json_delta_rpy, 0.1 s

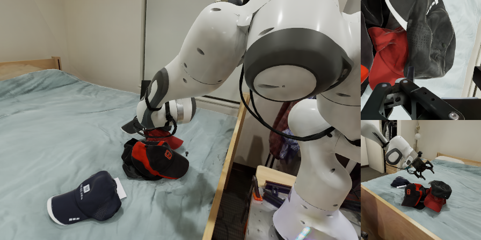R 604 -193 232, 48 -58 -66, 33 -57 75, 80. Camera 197 531 565, 35 -84 -41, -90 -42 9

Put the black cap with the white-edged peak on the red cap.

{"arm": {"position": {"x": 0.0, "y": -0.4, "z": -0.7}}}
